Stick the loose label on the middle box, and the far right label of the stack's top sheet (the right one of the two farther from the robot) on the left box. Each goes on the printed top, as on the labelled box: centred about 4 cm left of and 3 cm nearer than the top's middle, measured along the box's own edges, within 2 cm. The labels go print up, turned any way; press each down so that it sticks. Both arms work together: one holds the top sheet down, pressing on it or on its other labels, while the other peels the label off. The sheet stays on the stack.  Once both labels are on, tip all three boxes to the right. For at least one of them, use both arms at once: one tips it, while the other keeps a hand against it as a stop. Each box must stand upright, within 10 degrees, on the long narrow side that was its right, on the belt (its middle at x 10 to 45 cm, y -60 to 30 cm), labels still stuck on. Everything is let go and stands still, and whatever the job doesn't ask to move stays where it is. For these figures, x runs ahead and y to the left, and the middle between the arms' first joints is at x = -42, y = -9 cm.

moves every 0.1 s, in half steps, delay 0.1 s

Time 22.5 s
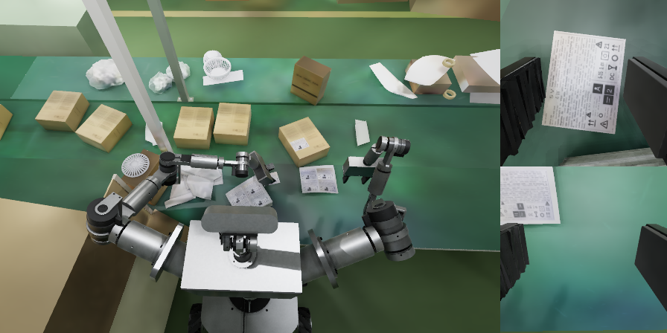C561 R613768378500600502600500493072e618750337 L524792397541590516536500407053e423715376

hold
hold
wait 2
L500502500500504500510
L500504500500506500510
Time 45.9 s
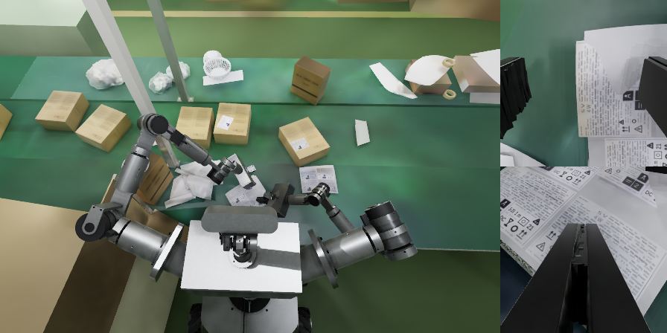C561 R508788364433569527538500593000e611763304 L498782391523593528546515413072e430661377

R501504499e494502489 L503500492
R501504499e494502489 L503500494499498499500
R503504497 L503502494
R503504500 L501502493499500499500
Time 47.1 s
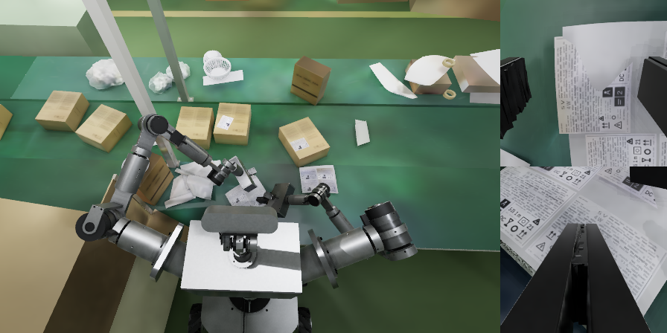C561 R508788364433569527538500593000e610763303 L499782388524594525547511412072e429662378

R503504497 L501500496
R501504499 L500502494497500500500
R503504500 L503502494
R503504500 L501500496
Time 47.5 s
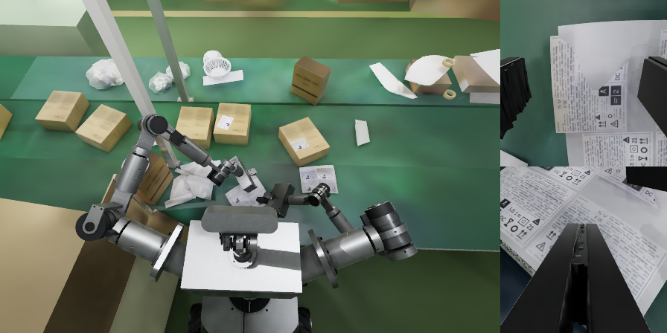C561 R508788364433569527538500593000e610763303 L499782387524594524547510412072e429662378

R501504499
R501504499
R503506500
R504506499
R503504497
R501504499
R503504500
R503504500
R501504499
R501504499
R503504500
R501504499
R501504499
R503504500
R503504500 L499506499
R501504499 L496510499
R501504499 L493516496
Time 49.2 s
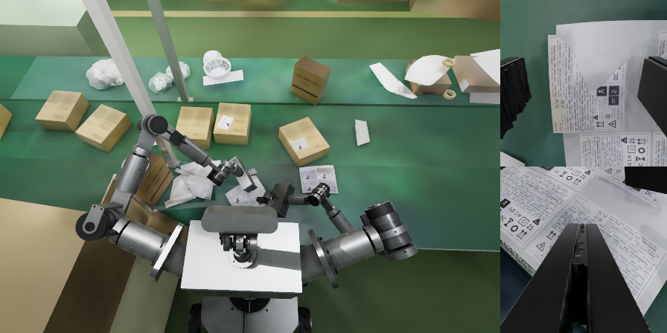C561 R508788364433569527538500593000e610763303 L499783386524594524547510412072e429663378

R503506500 L493518496
R503504500 L497518497
R503504497 L500516500
R503504497 L494514494e491518508
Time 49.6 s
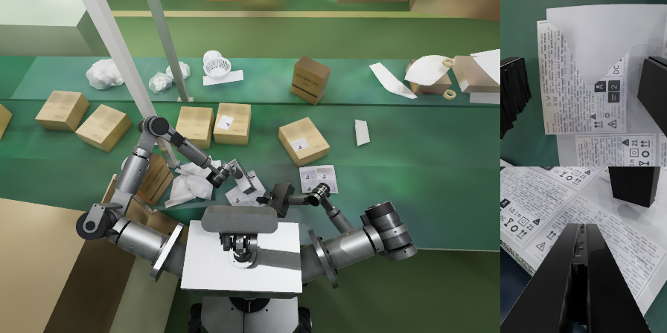C561 R508788364433569527538500593000e610763303 L498786386524594524547510412072e429666379

R503504500 L489512489e486518511
R503504500 L493508490
R501504499 L497504497
R501504499 L500502500499500499483
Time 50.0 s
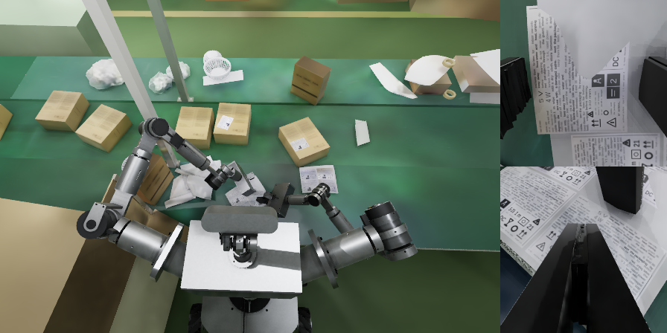C561 R508788364433569527538500593000e610763303 L497788385525594524547510412072e427668380

R503504500 L500500500499500499483
R503504500 L500500500500500500494
R501504499
R501504499
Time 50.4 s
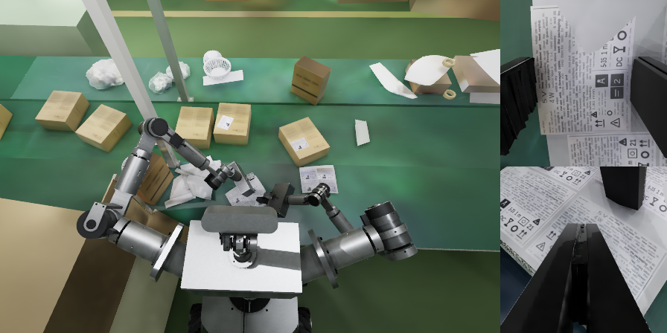C561 R508788364433569527538500593000e610763303 L497788384525594523547509412060e427669380

R503504500
R503504500 L504492504500500500506
R501504499 L510482510
R501504499 L507480507
R503506500 L503482503
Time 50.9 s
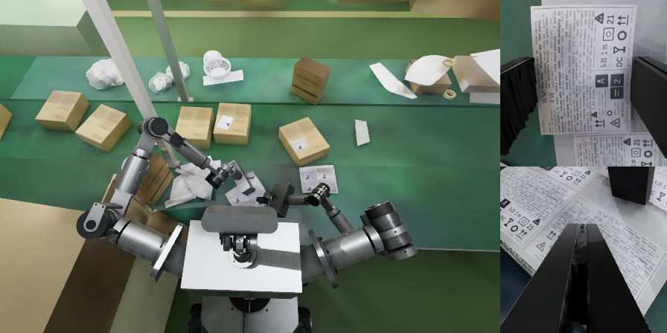C561 R508788364433569527538500593000e610763303 L497787385524594523547509412060e427667380

R503506500 L500482503
R503504500 L500480503
R501504499e494502489 L500484503
R497492500e487502496 L499484507
